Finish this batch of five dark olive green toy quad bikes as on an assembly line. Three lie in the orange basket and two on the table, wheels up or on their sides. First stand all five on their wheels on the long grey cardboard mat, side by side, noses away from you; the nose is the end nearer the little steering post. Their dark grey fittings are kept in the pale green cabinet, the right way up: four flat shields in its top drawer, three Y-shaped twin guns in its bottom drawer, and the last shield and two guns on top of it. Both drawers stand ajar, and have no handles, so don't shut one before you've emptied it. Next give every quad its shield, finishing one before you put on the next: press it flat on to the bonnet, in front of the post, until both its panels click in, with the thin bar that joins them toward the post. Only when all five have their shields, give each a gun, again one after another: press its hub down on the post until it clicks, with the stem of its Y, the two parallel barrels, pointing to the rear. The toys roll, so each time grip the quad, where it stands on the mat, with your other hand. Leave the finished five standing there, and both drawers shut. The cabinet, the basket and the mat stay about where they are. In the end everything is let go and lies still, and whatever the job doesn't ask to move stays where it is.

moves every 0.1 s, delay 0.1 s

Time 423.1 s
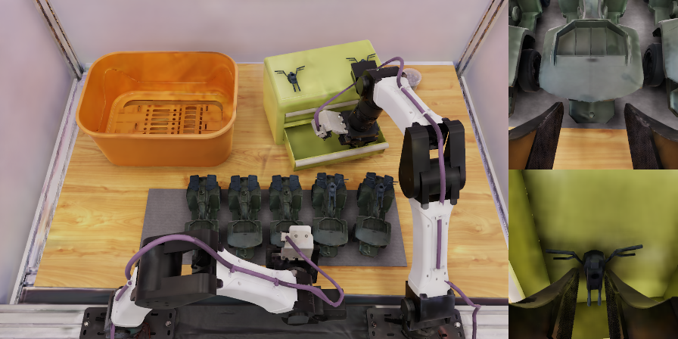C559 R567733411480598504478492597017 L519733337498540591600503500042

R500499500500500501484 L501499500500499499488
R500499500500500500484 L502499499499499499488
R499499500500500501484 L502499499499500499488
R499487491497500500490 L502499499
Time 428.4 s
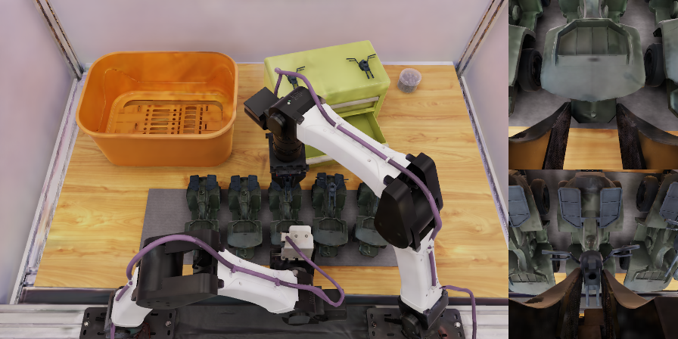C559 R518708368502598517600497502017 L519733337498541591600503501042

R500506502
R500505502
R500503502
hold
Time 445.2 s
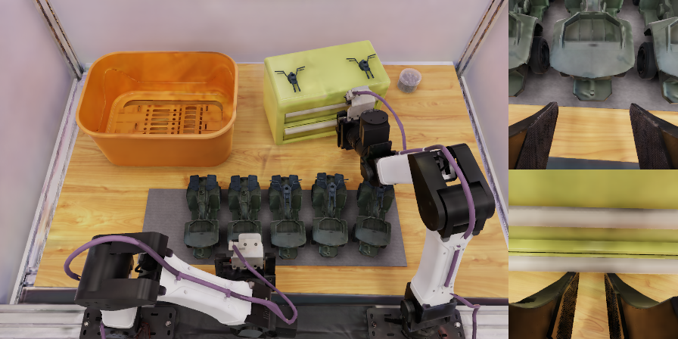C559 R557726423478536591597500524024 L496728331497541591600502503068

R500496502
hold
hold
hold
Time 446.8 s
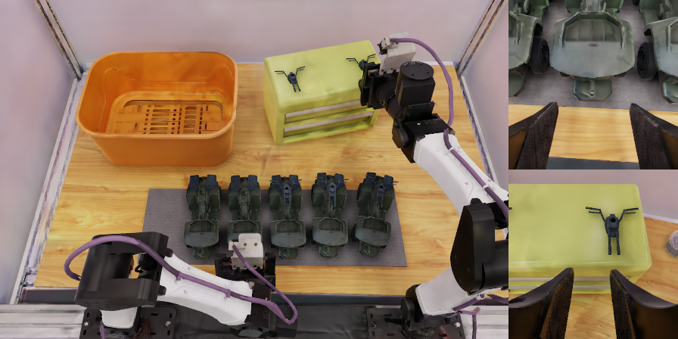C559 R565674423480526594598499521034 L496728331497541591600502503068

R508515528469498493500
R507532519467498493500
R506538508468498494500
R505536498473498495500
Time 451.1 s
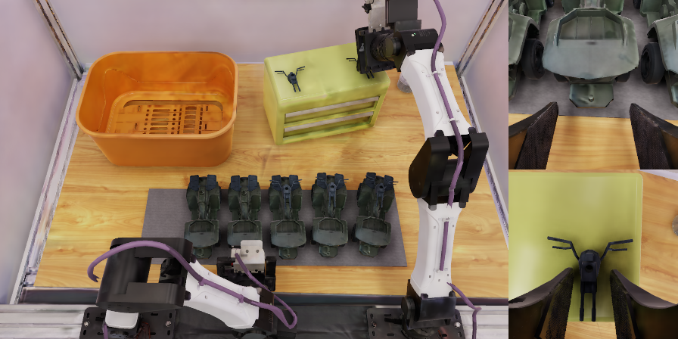C559 R568691441483570570597502523034 L496732334497532595600503503068

L502498499
L502498499
L502498500
L502498500
L502498499
L502498499
L502498499
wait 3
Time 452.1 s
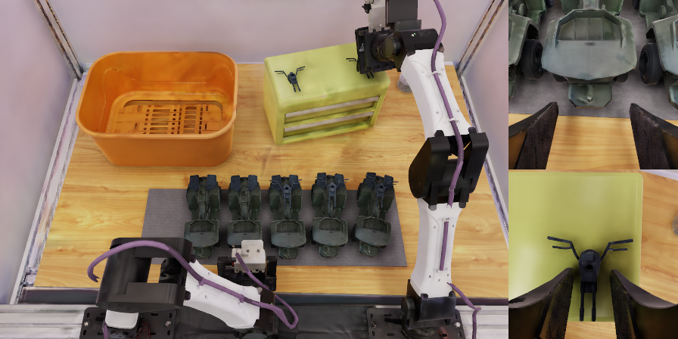C559 R568691441483570569597502523034 L496732334496533594600503503068

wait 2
L499498504503499499500
L498496507506499498500
L498496507506499498500
L498498509506500499500
L498500511506500500500
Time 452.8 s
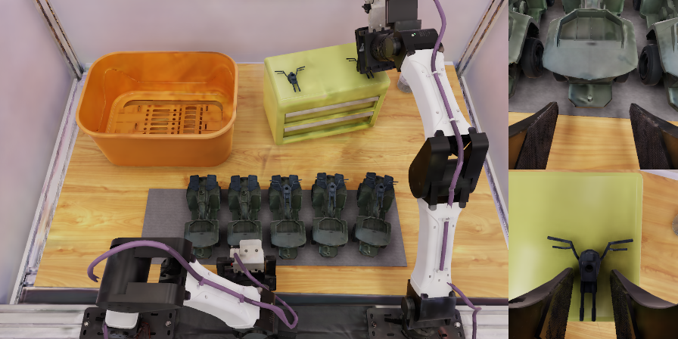C559 R568691441483570569597502523034 L496732334496532595600500504068

L498502513506500501500
L497504514506501502500
L495504512506502503500
L495503509505502504500
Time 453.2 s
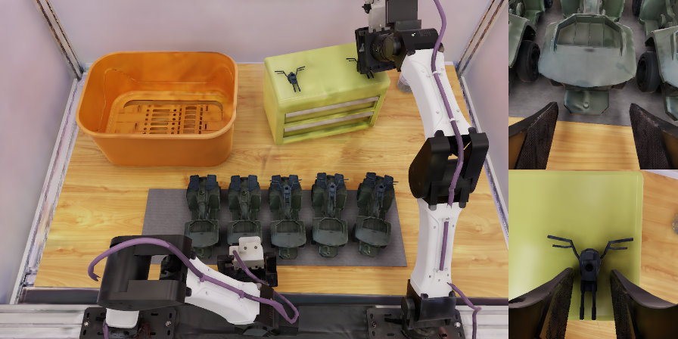C559 R568691441483570569597502523034 L496733336495532595600498505068

L497499507505502503500
L498497506505502503500
L496497506505501503500
L496497506505501503500
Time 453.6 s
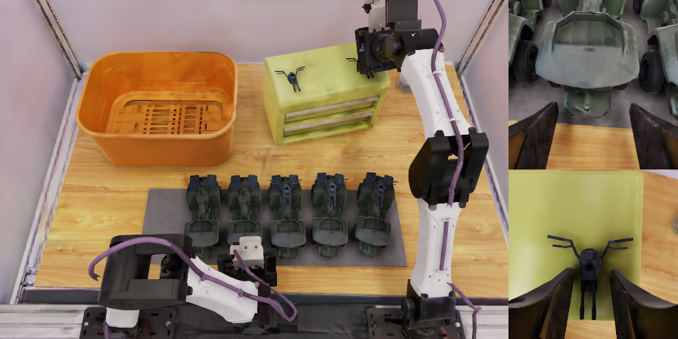C559 R568691441483570569597502523034 L496734336496531595600499504068

L496497505505501502500
L496499503503501502500
L498499502
hold
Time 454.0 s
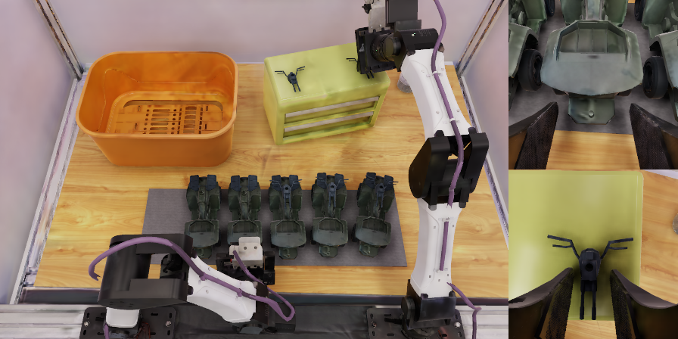C559 R568691441483570569597502523034 L495733338496528596600501504068

hold
hold
hold
R500500500500500500466 L500500499500500499460
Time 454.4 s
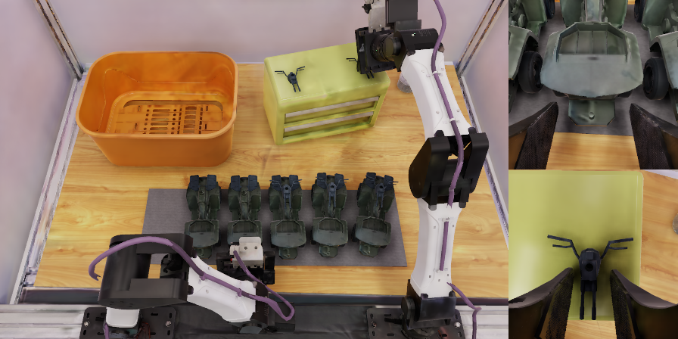C559 R568691441483570569597502523034 L495733338496527596600502503068

R500500500500500500466 L500500499500500499460
R500500500500500500478 L500500499500500499472
R500499501500500500485 L500500499500499499488
R500499501500500500485 L500500499500500499488
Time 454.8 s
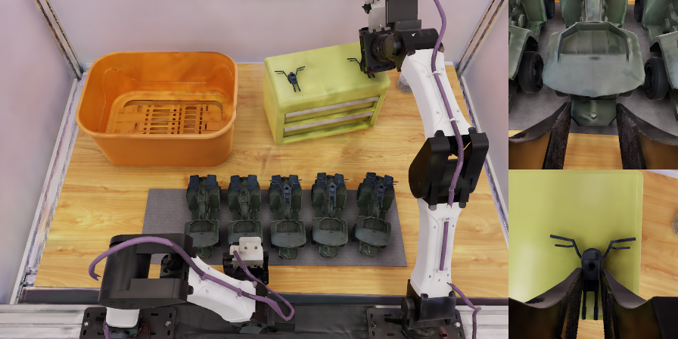C559 R568691440483570569597502523016 L495733338496527596600502503042

R500499501501500500485 L500500499500500500488
R500488499
R501476496
R496468490
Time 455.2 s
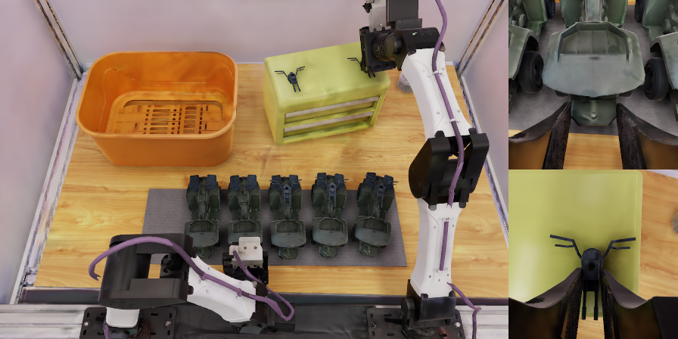C559 R568689440483570569597501523016 L495733338496527596600501504042

R492467485
R482483474497502500490
R474492466496503500490
R468490464498503500490
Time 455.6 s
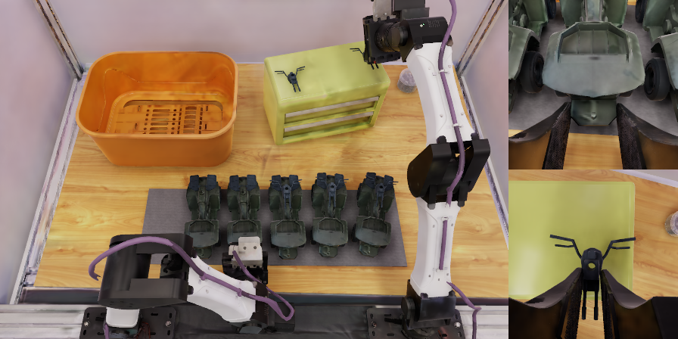C559 R566683437483571568597502522016 L495733338496527596600501504042

R465483462501503500490
R468476467505505500490
R470480469506506500490
R479485480506506501490
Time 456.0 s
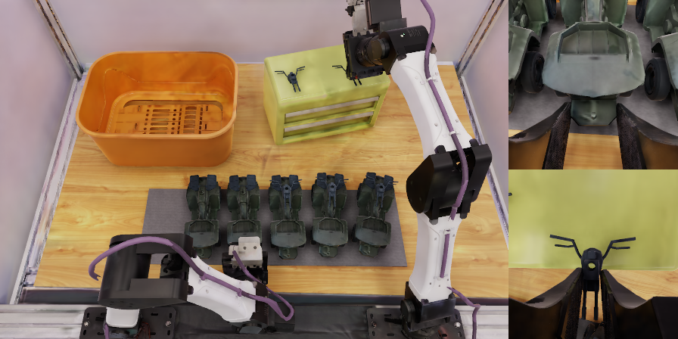C559 R554682424483574565597502523016 L495733338496527596600501504042

R478490481506506501490
R477493481506507501490
R473496474506507500490
R476491480506505501490
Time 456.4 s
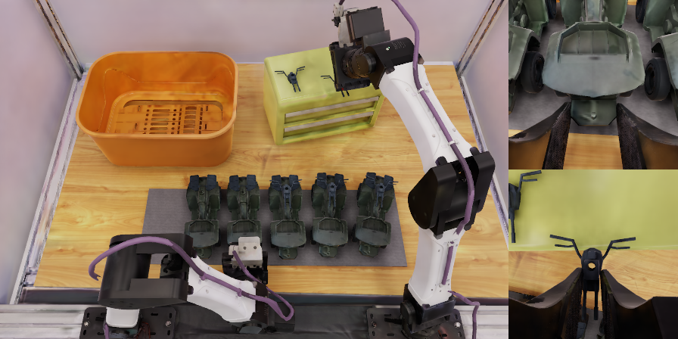C559 R546684416486575565598501521016 L495733338496527596600501504042

R476489480507506501490
R478491482508507502490
R474498475506508501490
R478497480506506501490
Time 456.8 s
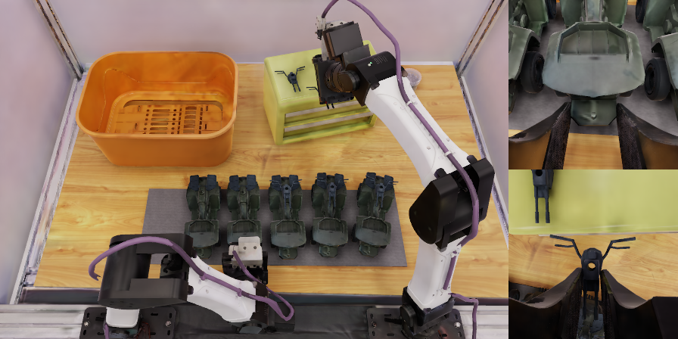C559 R539685410487574566598500519016 L495733338496527596600501504042

R476496481506506501490
R479498481506507501490
R476502476506508501490
R480499480506507501490
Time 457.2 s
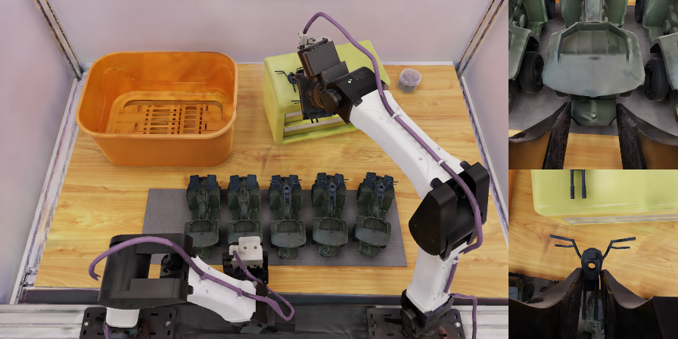C559 R529688401489574566598499518016 L495733338496527596600501504042

R479499480506507502490
R481499481506508502490
R478503476506508502490
R481501480505507502490
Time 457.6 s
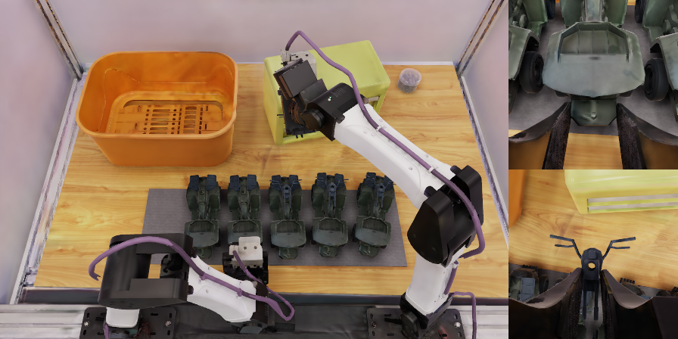C559 R522691395490574567599499516016 L495733338496527596600501504042

R481502480506507502490
R482502481506508502490
R479508477505508501490
R482505480505507500490
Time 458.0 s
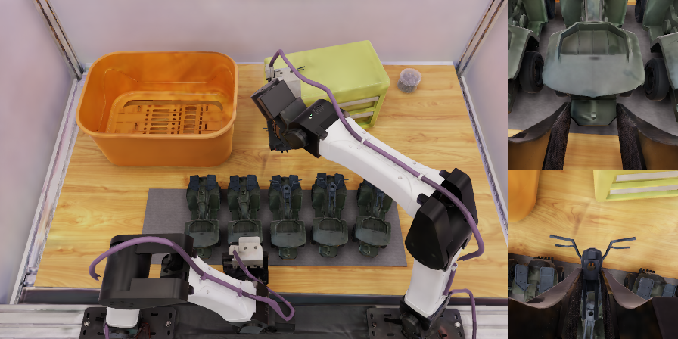C559 R513694387491573568599500514016 L495733338496527596600501504042

R481509480504507500490
R483514481503508499490
R479520477503508498490
R484521481502507497490
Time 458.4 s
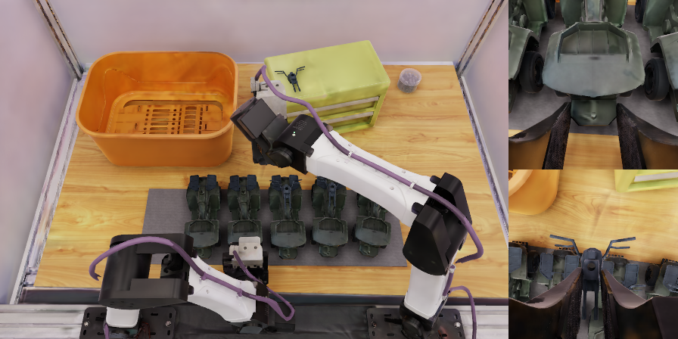C559 R504695380490570570599503512016 L495733338496527596600501504042

R485522481501507496490
R490520484502508496490
R490518484502508496490
R488514484503506497490
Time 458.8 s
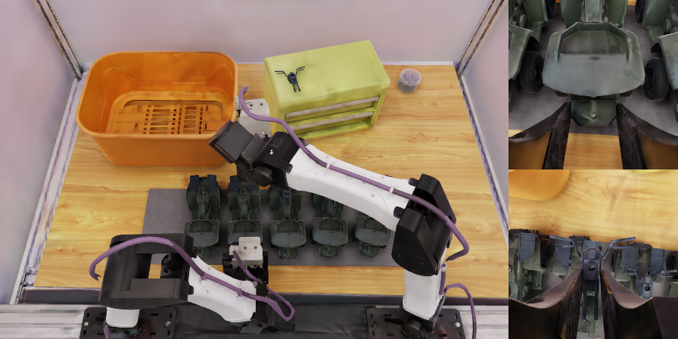C559 R498701373492572569600501510016 L495733338496527596600501504042

R492508489503506497490
R497506495504506498490
R499506498504505498490
R501508498504505497490
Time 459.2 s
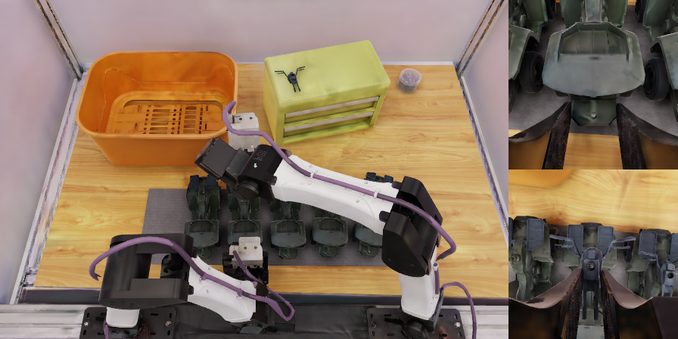C559 R494704370493572569600502508016 L495733338496527596600501504042

R500510497503504497490
R500512497503504496490
R500512497503503496490
R500511497503503496490
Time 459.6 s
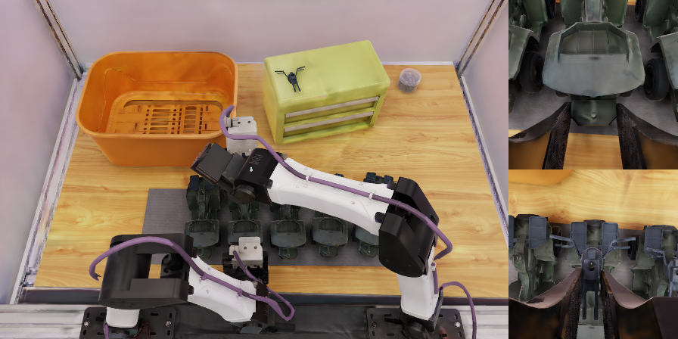C559 R493706368494572569600501507016 L495733338496527596600501504042

R501508498503503497490
R503507500504503497490
R504505501504503497490
R505505501504503497490
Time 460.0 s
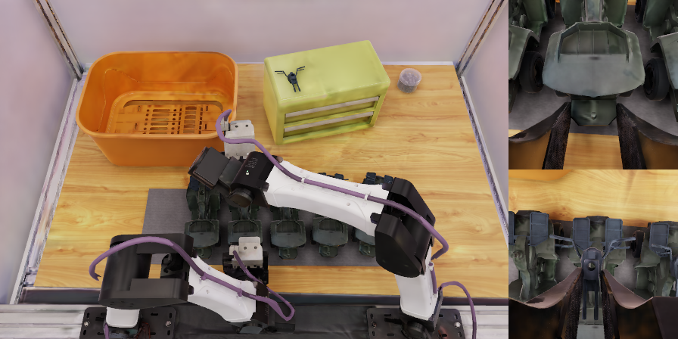C559 R492707368494572569600501506016 L495733338496527596600501504042

R504505501504503497490
R504505501504502497490
R504505501503502497490
R504505501502501497490
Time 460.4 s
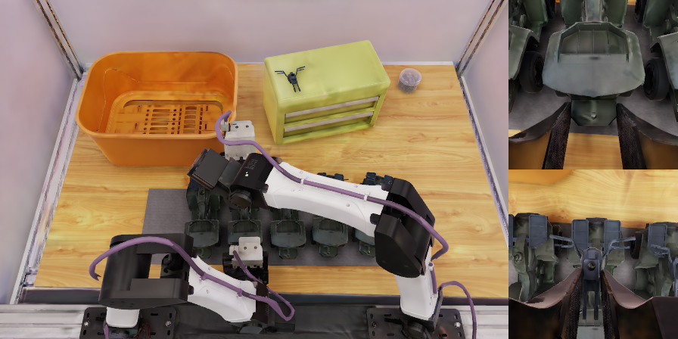C559 R492707367496570571600500505016 L495733338496527596600501504042

R502503502
R501502501
hold
hold
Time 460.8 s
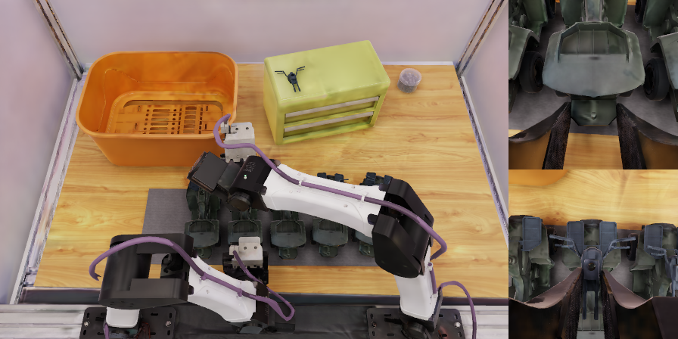C559 R493708368498569572600498504016 L495733338496527596600501504042

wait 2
R500504498
R499507496499498499490
R499510496
R498509497
R498506498
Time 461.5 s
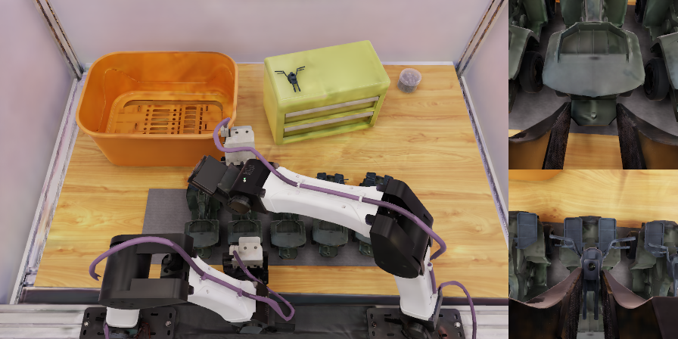C559 R493710367499570572600497505016 L495733338496527596600501504042

R498506499
R498507499
R498506499
R498506499
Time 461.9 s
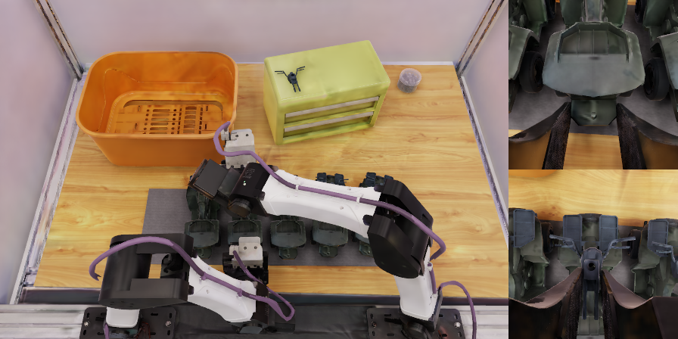C559 R494713367499570572600497505016 L495733338496527596600501504042

R498506500
R498505500
R498504500
R499502500
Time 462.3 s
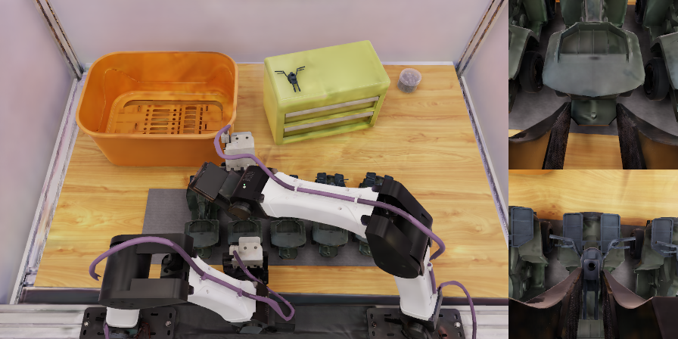C559 R493714367498569572600497505016 L495733338496527596600501504042

hold
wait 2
R500504499
R500507499
R500508499
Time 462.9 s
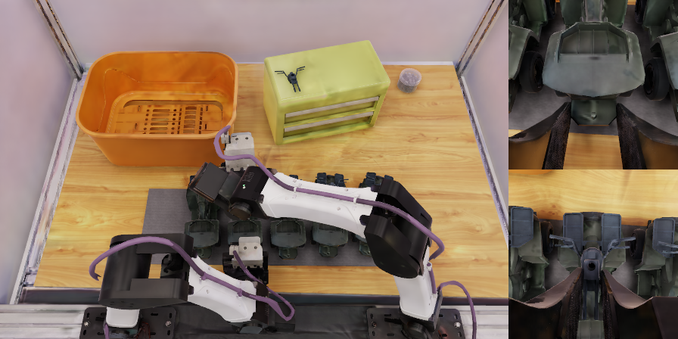C559 R493715367498569572600498505016 L495733338496527596600501504042

R499508500
R499511500
R499512500
R499511500
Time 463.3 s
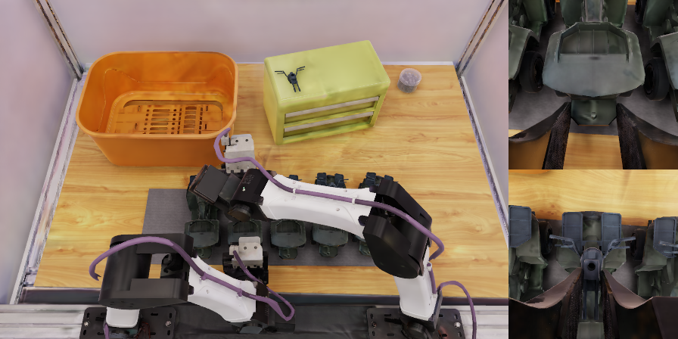C559 R493716367498569573600498505016 L495733338496527596600501504042

R499509500
R499508500
R499508499
R500508499
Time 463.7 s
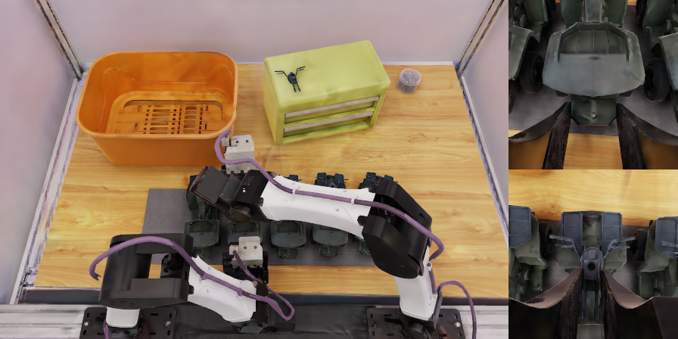C559 R493716367498568573600498505016 L495733338496527596600501504042

R500508499
R500508499
R500508499
R500508499
R500508499
R500508499
R500508499
R500508499
R500504499
R500500499
R500501499498498499537
R500501499498498499537
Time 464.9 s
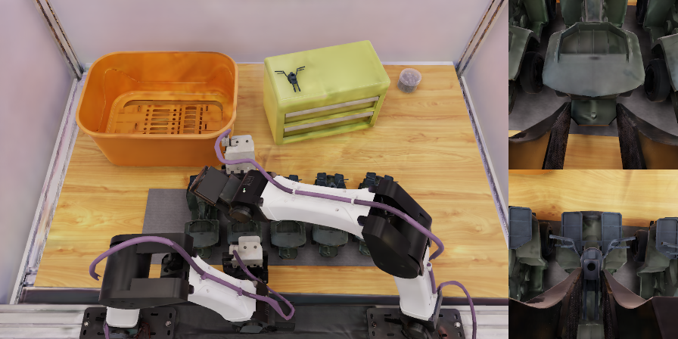C559 R493716367498568573600498505018 L495733338496527596600501504042

R500501499498499499533
hold
R500496499
R500495500
